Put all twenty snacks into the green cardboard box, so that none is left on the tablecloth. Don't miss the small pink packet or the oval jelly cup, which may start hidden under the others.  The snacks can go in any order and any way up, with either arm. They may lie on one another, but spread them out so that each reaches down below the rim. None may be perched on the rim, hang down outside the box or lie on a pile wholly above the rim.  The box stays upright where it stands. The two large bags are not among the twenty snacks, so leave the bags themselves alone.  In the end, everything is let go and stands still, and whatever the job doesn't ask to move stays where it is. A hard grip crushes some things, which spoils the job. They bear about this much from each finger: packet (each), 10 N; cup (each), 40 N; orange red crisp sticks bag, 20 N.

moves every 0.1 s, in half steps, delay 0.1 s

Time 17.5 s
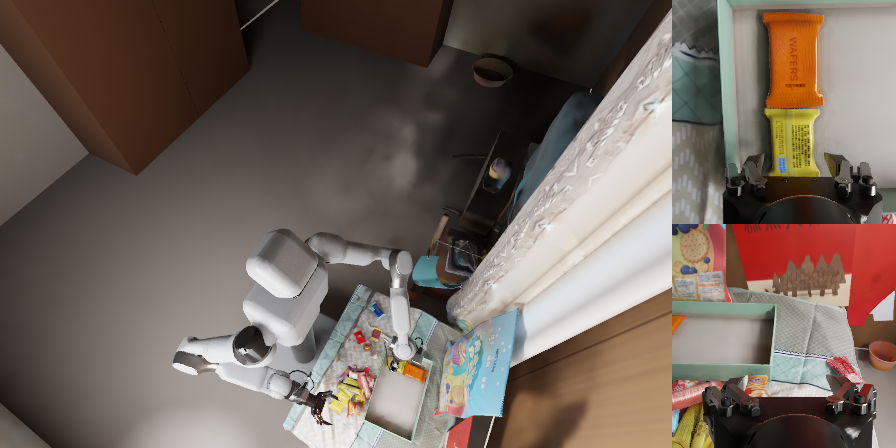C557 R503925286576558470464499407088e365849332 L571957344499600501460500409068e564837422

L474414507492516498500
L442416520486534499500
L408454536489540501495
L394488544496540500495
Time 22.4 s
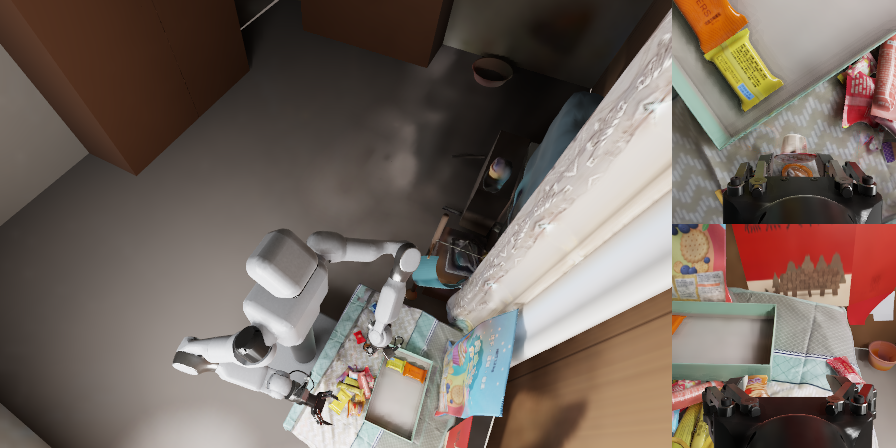C557 R503925286576558470464499407088e365849332 L547951355499600500418499443045e571818419

L528442451488468499500e504470512
L521470468493482499500
L508490489
hold
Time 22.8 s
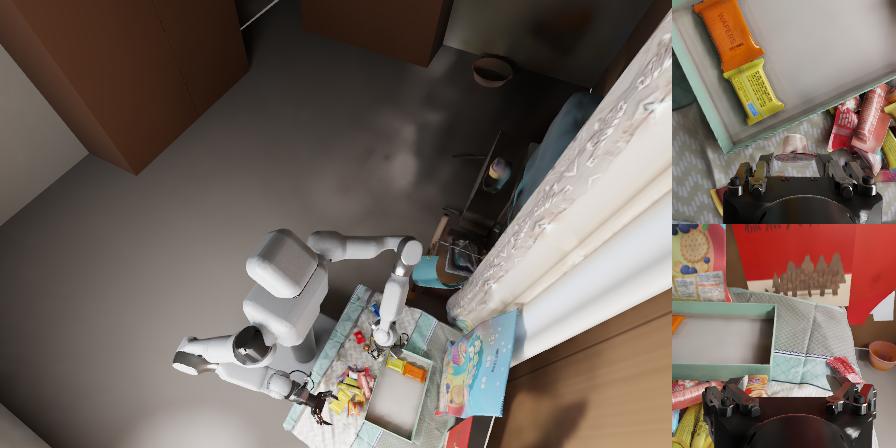C557 R503925286576558470464499407088e365849332 L551942348499600494427495432045e572813422

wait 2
L514496476498480501500
L526492452496462505500
L545508419501456502500
L555528404509456500500
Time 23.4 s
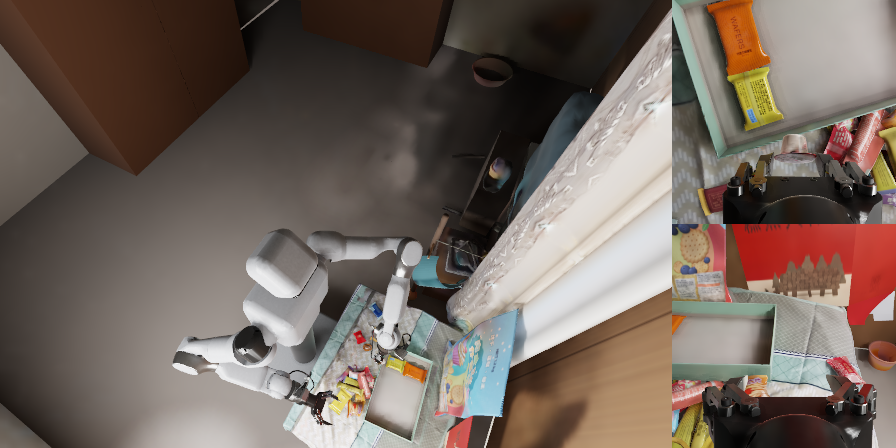C557 R503925286576558470464499407088e365849332 L554941342499600493441493420045e571815419

L538556427511468499500e477588428
L526578463511478499500e468600458
L502574495506486503500
L498550496
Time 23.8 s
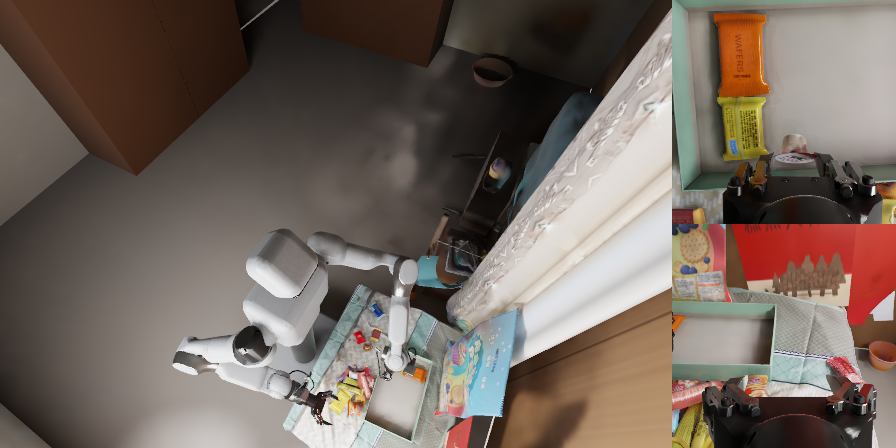C557 R503925286576558470464499407088e365849332 L561952330500600500459499409045e568829407

L502528499
L497522499e486536508
L498512501502502499514e486534512
L496508502501500502512
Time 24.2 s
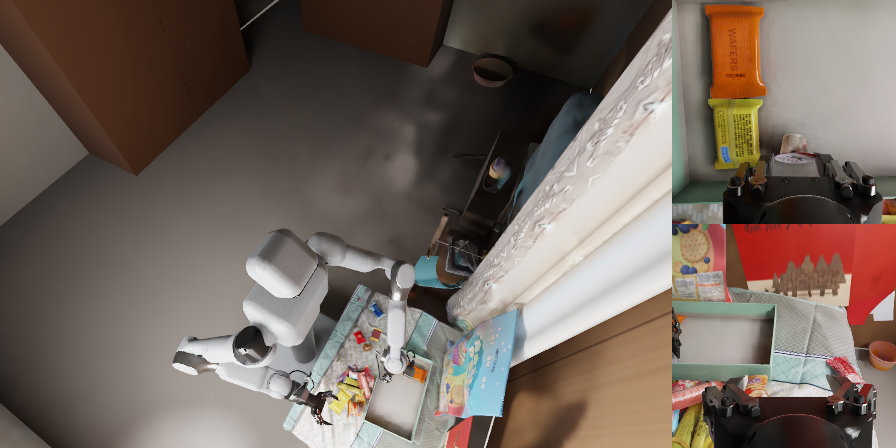C557 R503925286576558470464499407088e365849332 L561958330500600500459500409047e565834406

L500502500500500500508
hold
hold
hold
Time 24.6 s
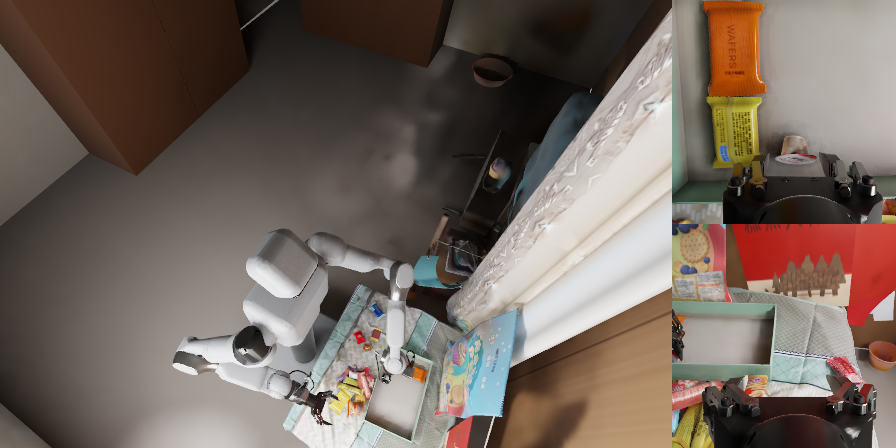C557 R503925286576558470464499407088e365849332 L561959330500600500459500409056e565836407

hold
L500486500
L500472500
L500442500498498501500
L498420505e509486545
L479422536496494500494e502494580
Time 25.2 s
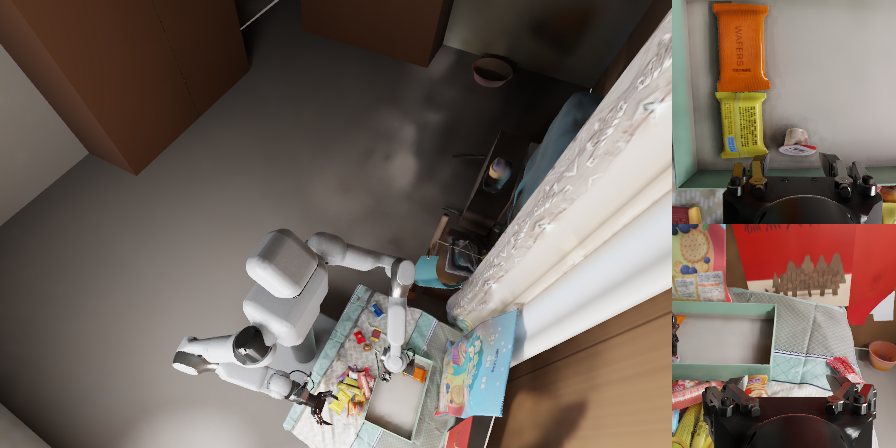C557 R503925286576558470464499407088e365849332 L561951331500600501460501408056e566834411

L448436564494490501494
L430468594496490502500
L427486596498492501500
L425514602501492502500
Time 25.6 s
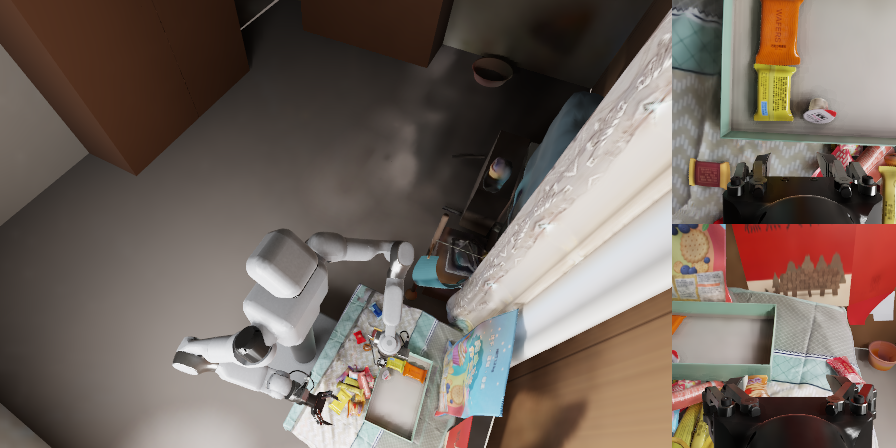C557 R503925286576558470464499407088e365849332 L553941345501600498468498405051e565832429

L428532598504492503500e468520579
L447552570504494503500e469532548
L466562539502494504500
L485554515
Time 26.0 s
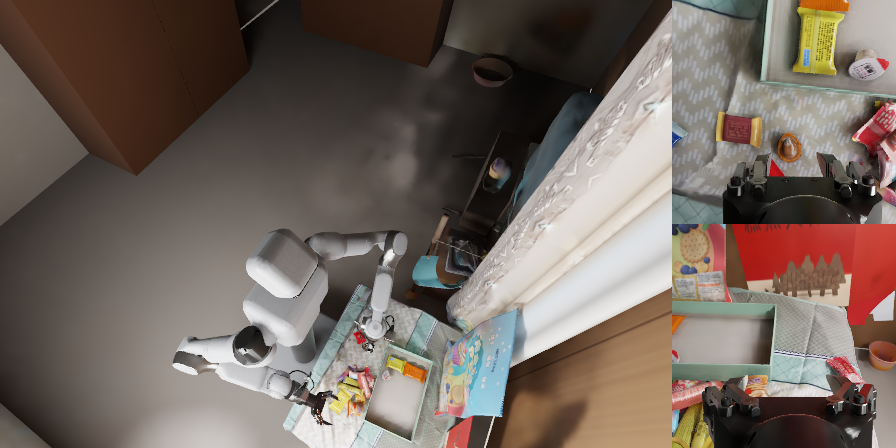C557 R503925286576558470464499407088e365849332 L542948361500600499473499404051e561835442

L494544510
L497528499
L498520501
L497510499
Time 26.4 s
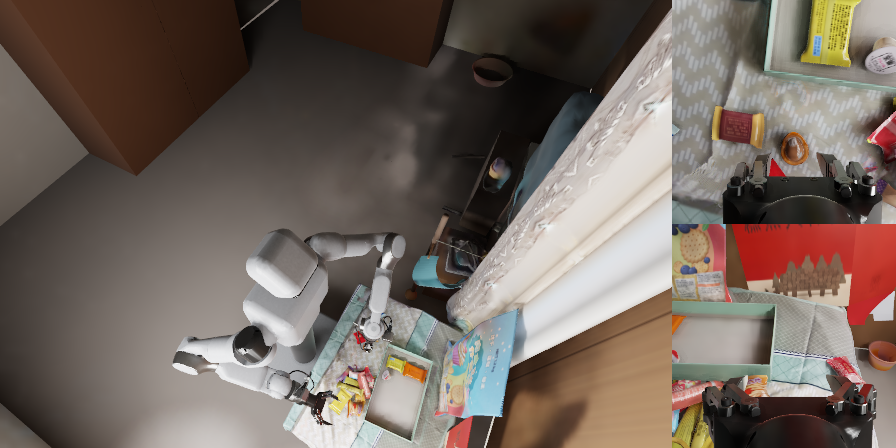C557 R503925286576558470464499407088e365849332 L541955363500600500474500403051e559838441

L496506502
hold
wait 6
L496504497500500500495
L494510497500500500495
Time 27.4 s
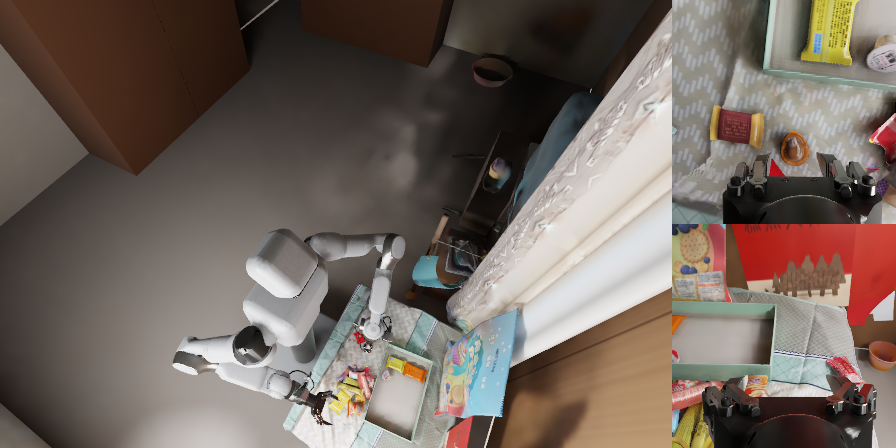C557 R503925286576558470464499407088e365849332 L541956363500600500474500403050e559839441

L495510498
L498510501
L502512499
L500516500
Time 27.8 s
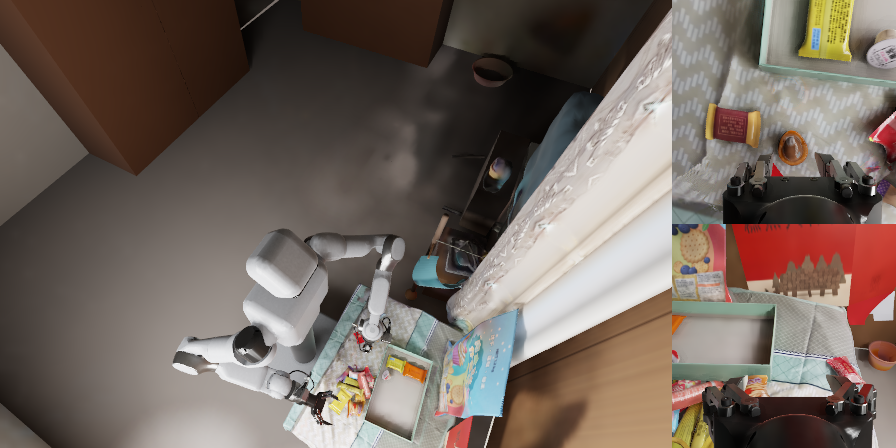C557 R503925286576558470464499407088e365849332 L540958362500600500474499404047e559840440

L501516502
L501516502
L500512500
L500508500
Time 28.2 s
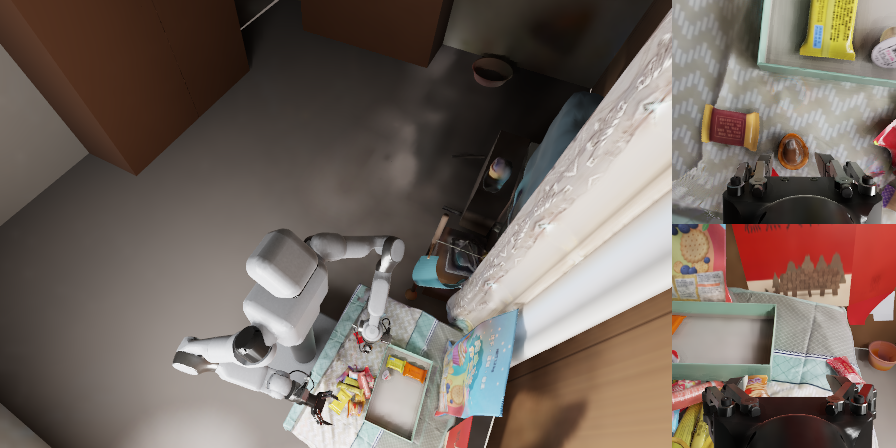C557 R503925286576558470464499407088e365849332 L540962362500600500474500403047e558841439

L500506500
L501506502
L498506501
L500500500
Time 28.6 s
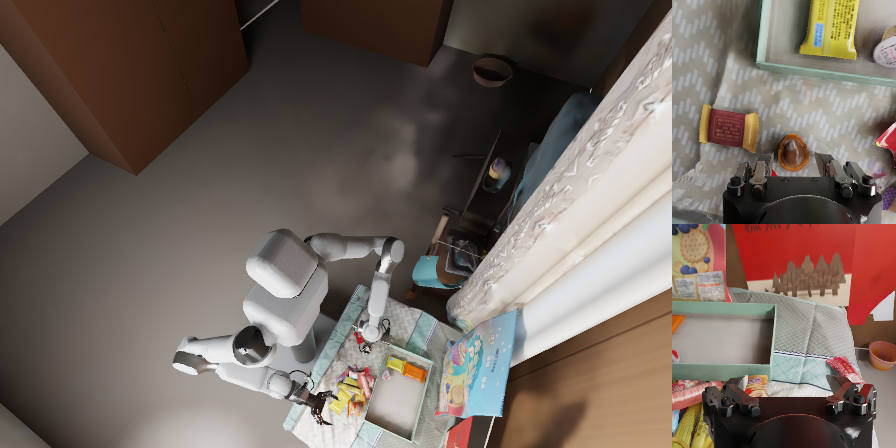C557 R503925286576558470464499407088e365849332 L540963362500600500474500403047e558842439

hold
L500498500
hold
L500498500500500500495
L500498500500500500495
L500498500500500500495
L501498502500500500495
L501498502500500500495
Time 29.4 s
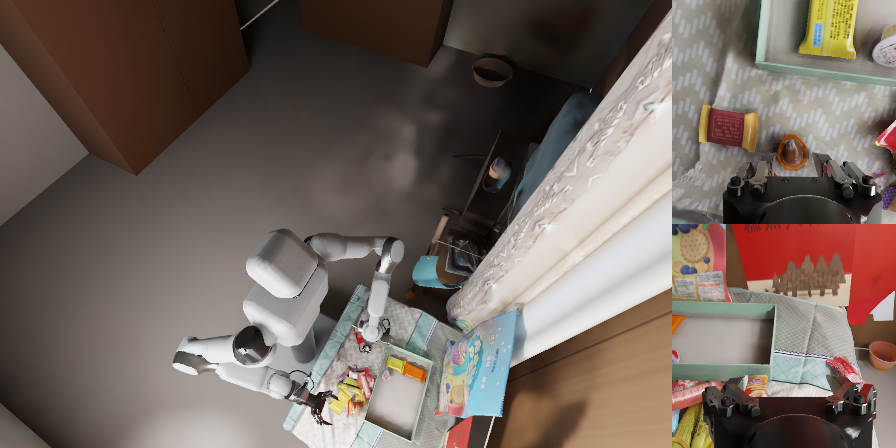C557 R503925286576558470464499407088e365849332 L540962362500600500474499404041e558842439

L503500501500500500495
L500500500500500500495
L500500500500500500495
L500500500500500500495
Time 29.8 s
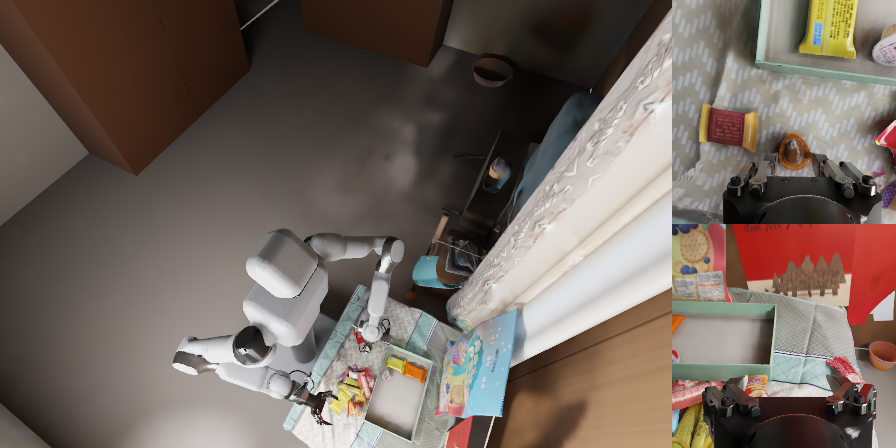C557 R503925286576558470464499407088e365849332 L540962362499600500474499404036e558842439

L500500500500500500495
L500500500500500500508
hold
hold
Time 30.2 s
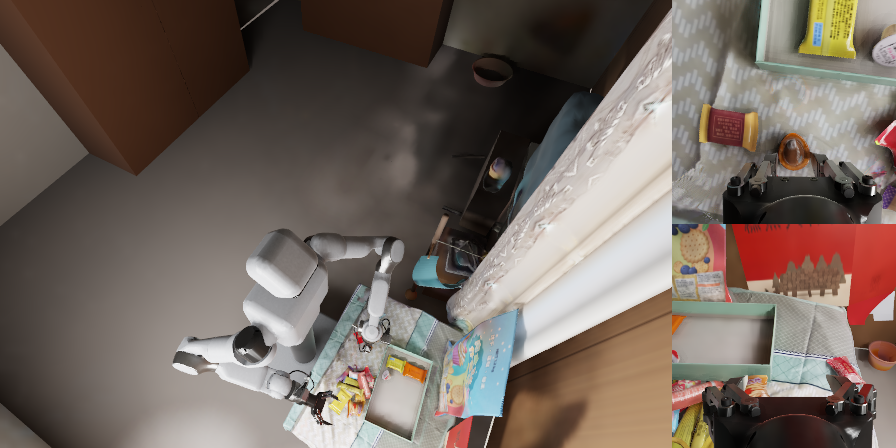C557 R503925286576558470464499407088e365849332 L540962362500600500473499404036e558842439

hold
L500478500
L500456500
L505422493
L510400485
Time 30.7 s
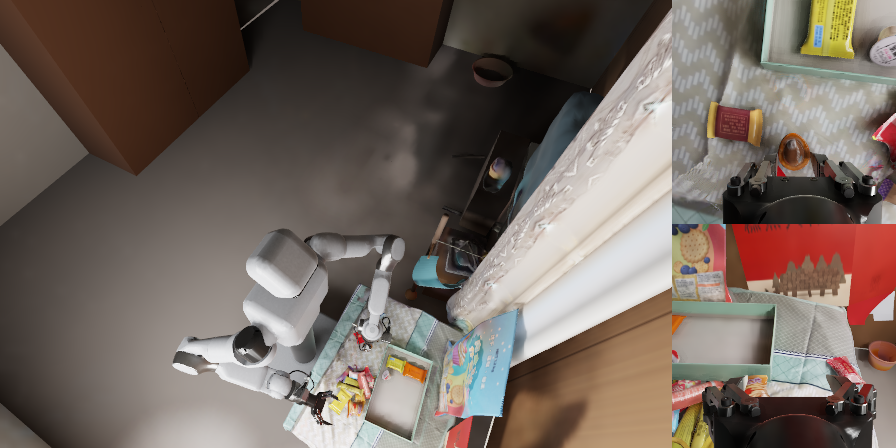C557 R503925286576558470464499407088e365849332 L539957363499600501474500404036e559839440

L535410456495506498500
L556430436495510498500e515482481
L543462454e508496485
L518488479
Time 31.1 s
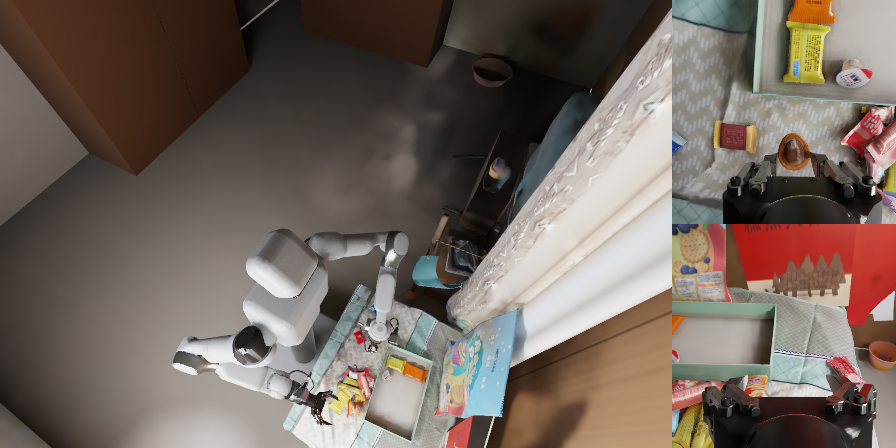C557 R503925286576558470464499407088e365849332 L546941356499600499470499405036e562834440

hold
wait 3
L516498480498502501500
L534498461498506501500
L566496433497506499500
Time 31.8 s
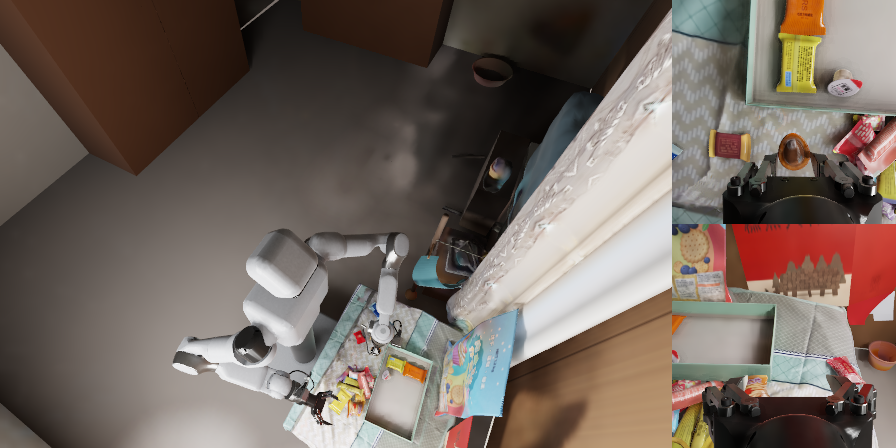C557 R503925286576558470464499407088e365849332 L549941353499600499468498405036e563834437

L584496416497506499500
L596498408498506496500
L597500409501506497500
L583530419504506498500
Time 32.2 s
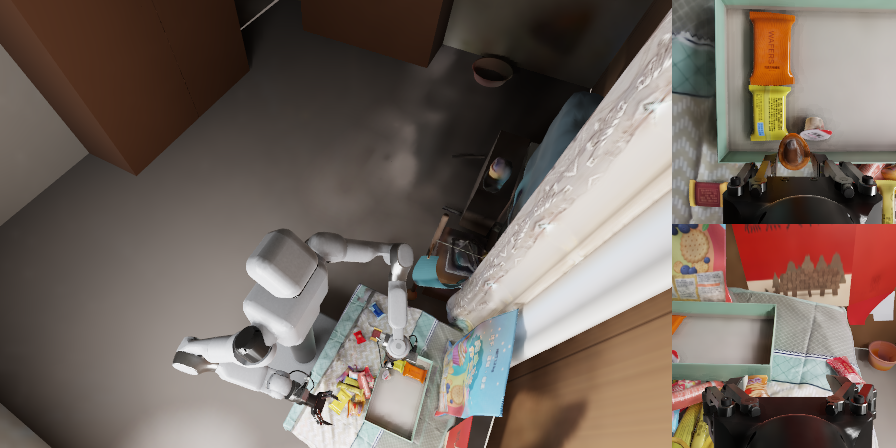C557 R503925286576558470464499407088e365849332 L563941337498600498462498408036e565835423

L577558429503504496500e485532404
L546576466e478538434
L517580493
L506564506
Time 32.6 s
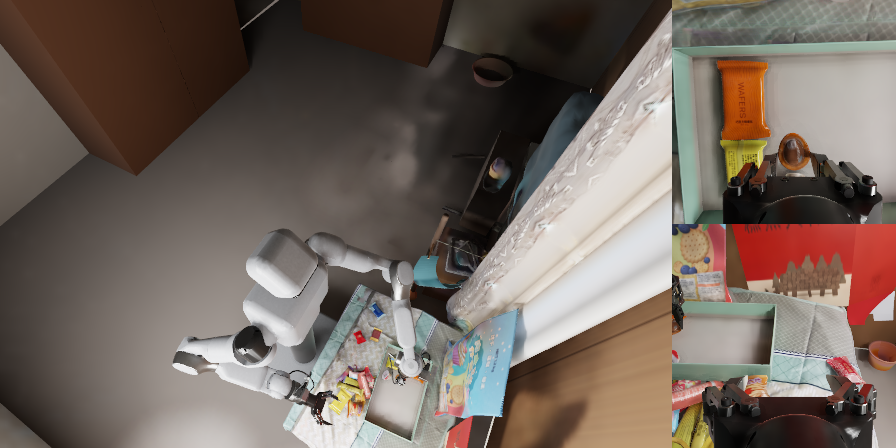C557 R503925286576558470464499407088e365849332 L575951324500600498459498409036e563839407

L500546504
L501528502
L499520503
L501512502500500500514e505490488
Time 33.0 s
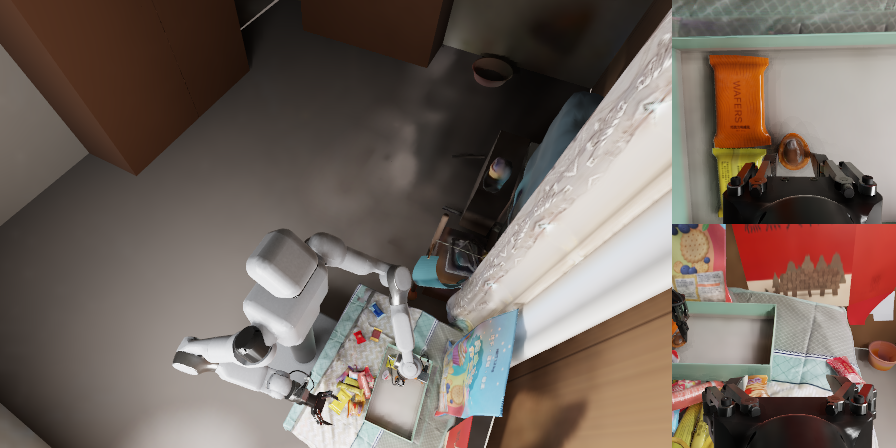C557 R503925286576558470464499407088e365849332 L575960325500600499460499409036e561843404

L501508502500500500512e507486487
L507500501502500499508
L504498500
hold
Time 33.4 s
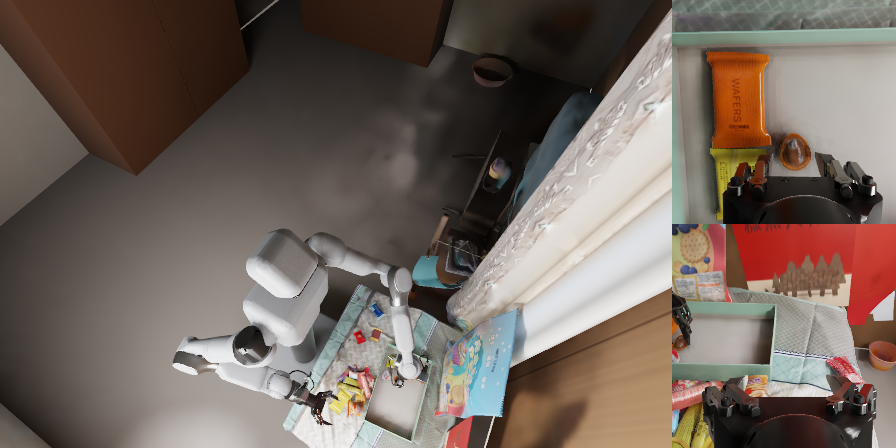C557 R503925286576558470464499407088e365849332 L575961325499600499460499408047e562841403

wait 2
L503484501
L501468502
L500438500499502498500
L497414499
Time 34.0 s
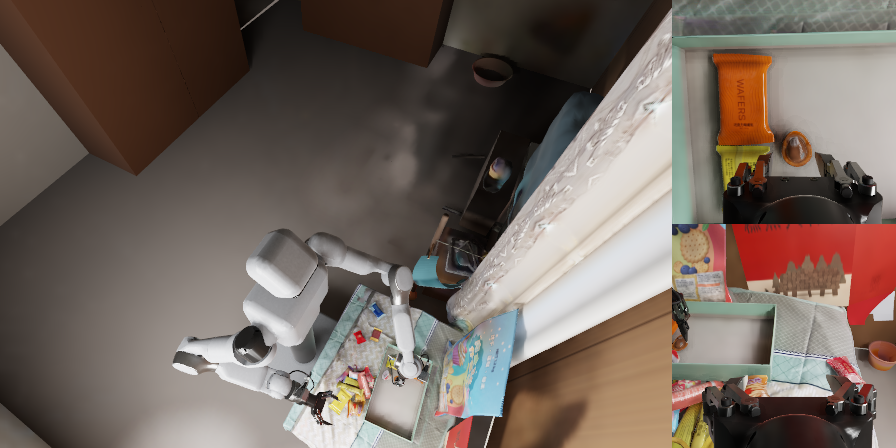C557 R503925286576558470464499407088e365849332 L575957326499600501459500409047e563839405

L472410524491516500500
L448418551487530500500
L424456582489534501511
L408484586489536501511
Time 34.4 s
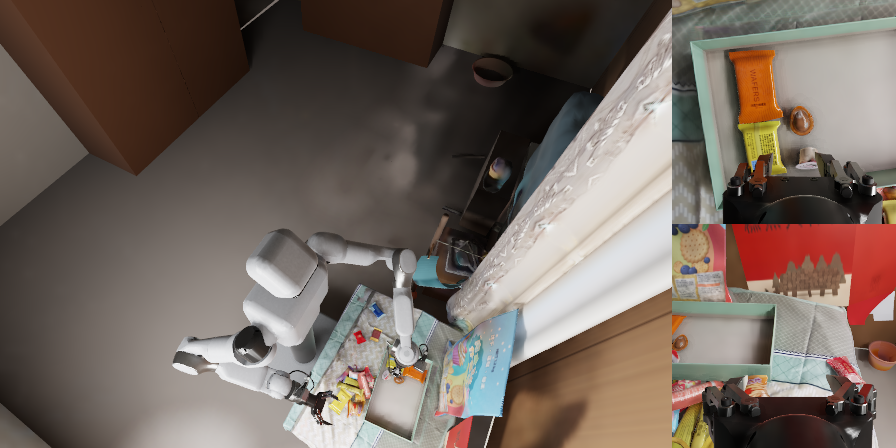C557 R503925286576558470464499407088e365849332 L569941334500600495448496415049e567831420

L402500596494536501507
L402502601497534499500
L400500597500534500500
L398502598504534500500
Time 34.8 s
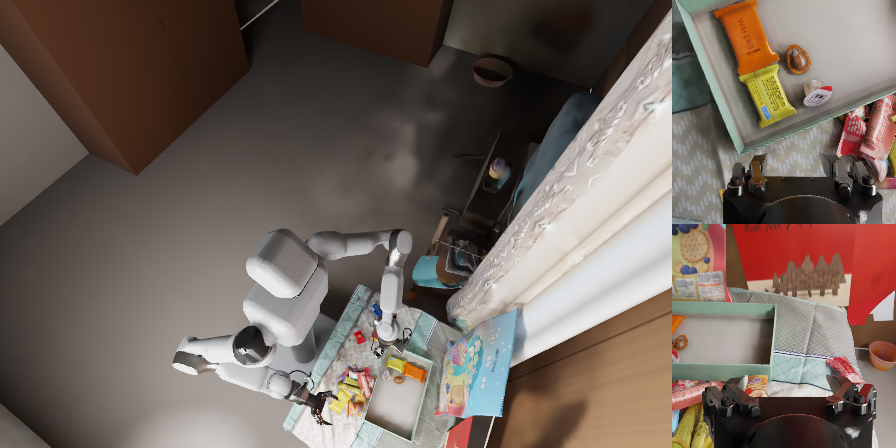C557 R503925286576558470464499407088e365849332 L553940353500600491428494431057e564827440

L404512595507534501500e492480541
L406522596510536501500e495482525
L436544571512530501500
L456562544510524501500
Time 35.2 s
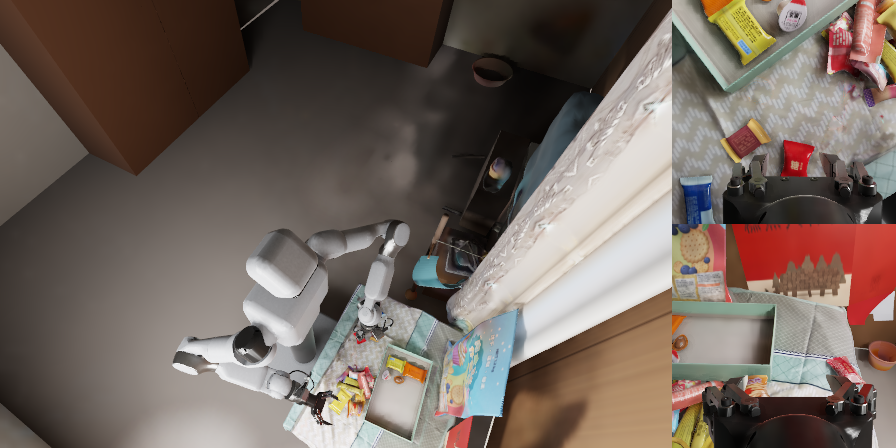C557 R503925286576558470464499407088e365849332 L536943371500600496413498450057e562824448

L477560521505512502500
L489548513e513502461
L499530503e518490458
L504518503
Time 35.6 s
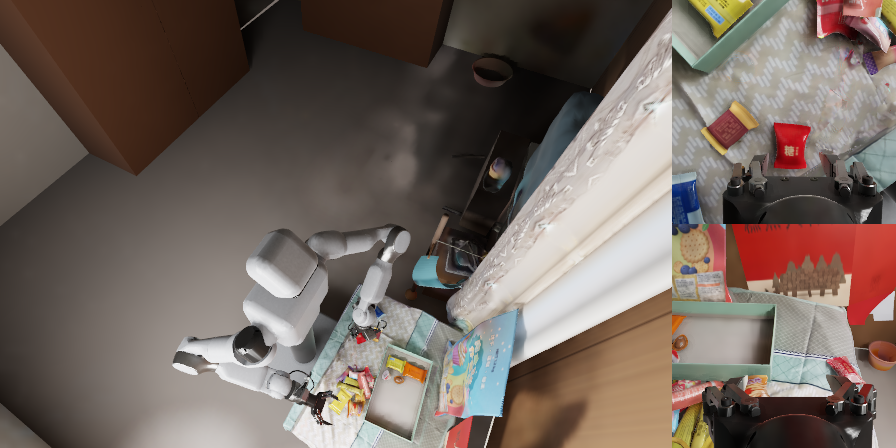C557 R503925286576558470464499407088e365849332 L531953375499600499410499457057e563827443

L503510501
L499506498e505498488
Le504498491
hold
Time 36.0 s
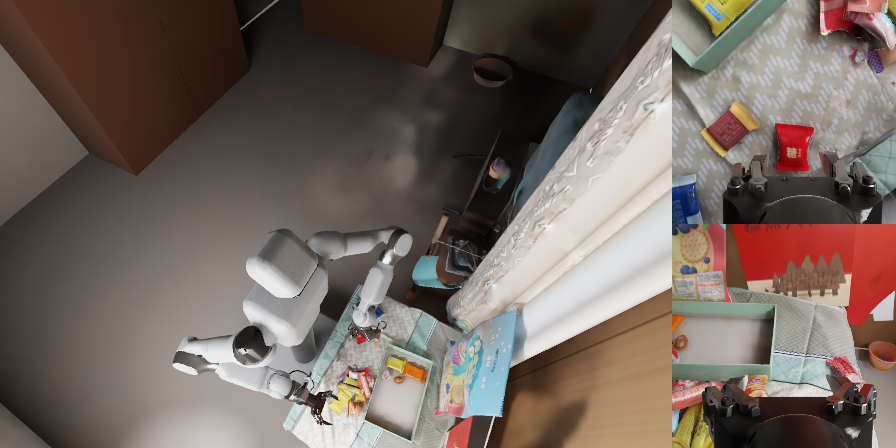C557 R503925286576558470464499407088e365849332 L531955375499600500410499457057e565826440

hold
hold
L499506498500508500500
L497512499500516500500
L501522502501510497500
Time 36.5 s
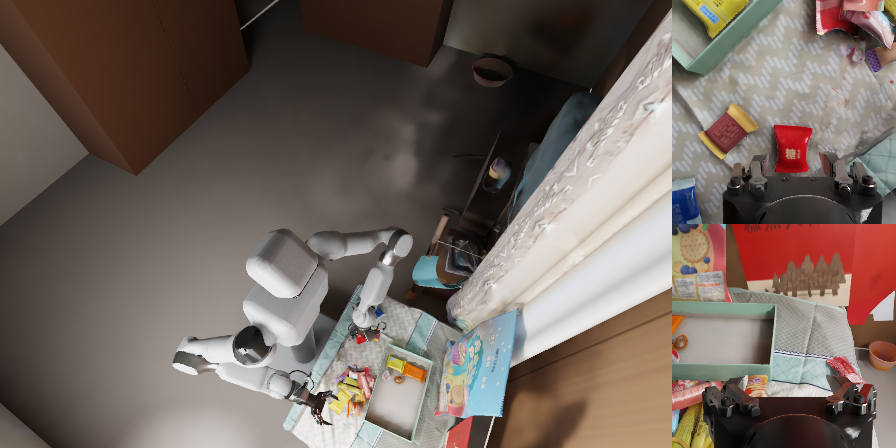C557 R503925286576558470464499407088e365849332 L531956375499600500408499460057e565826439

L501532502e511498462
L497530504500500500495e514492458
L503520505502502499495
L506510503502500499495
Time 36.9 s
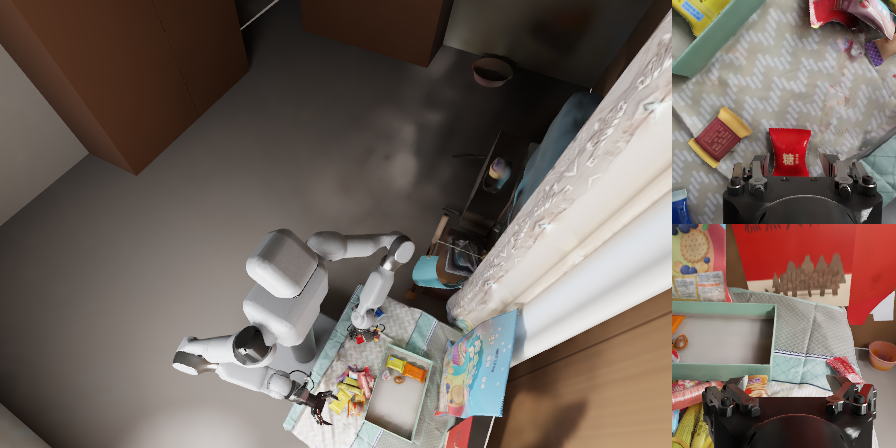C557 R503925286576558470464499407088e365849332 L531961375500600500407499463055e567826433

L500504500500500500495
L498502501500500500495e506490486
L498502501500500500495e506490486
L503500501500502500495
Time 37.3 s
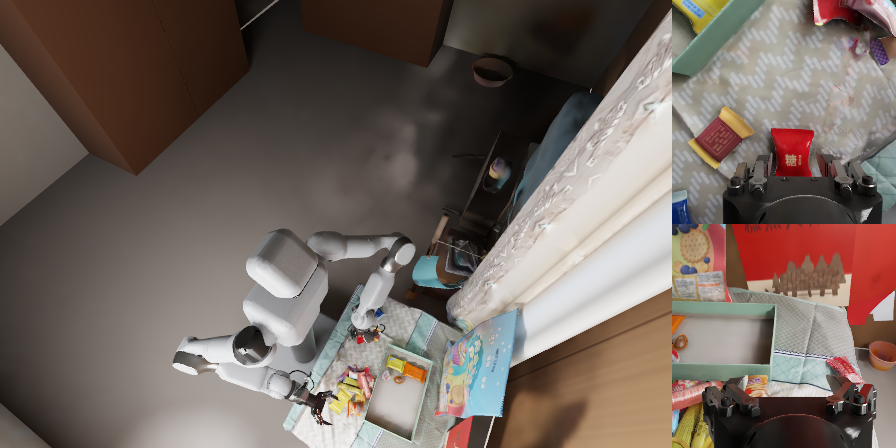C557 R503925286576558470464499407088e365849332 L531962375500600500407500463049e567826431

L501500502500500500495
L501500502500500500495
L500500500500500500495
L500500500500500500495
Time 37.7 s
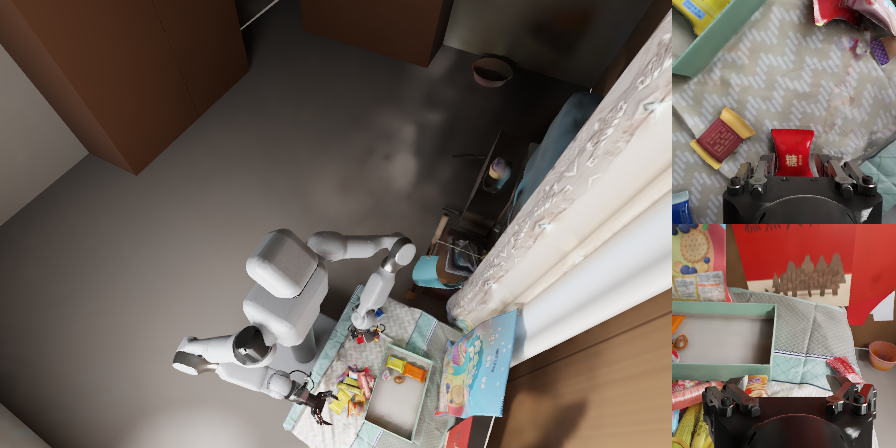C557 R503925286576558470464499407088e365849332 L531962375500600500407500463042e568825431

hold
hold
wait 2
L500478500
L500454500
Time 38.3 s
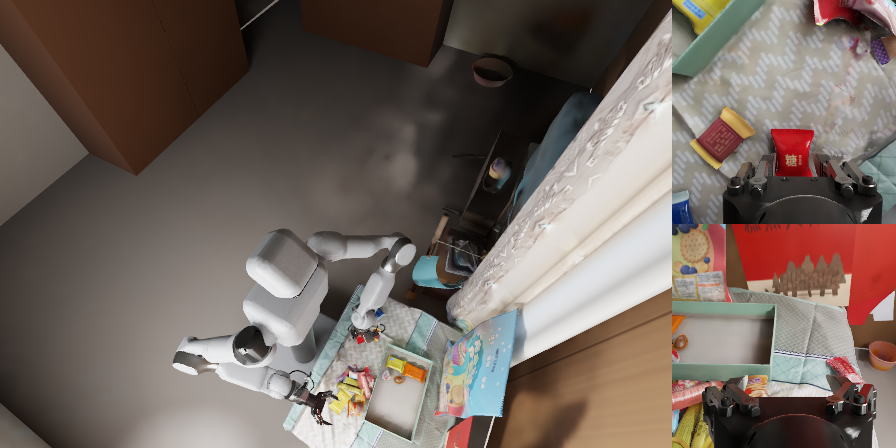C557 R503925286576558470464499407088e365849332 L531961375500600500407500463041e568824431

L506420494498504501500
L511398487494508501500
L512430484493506499500e508442514
L504476491e505474497
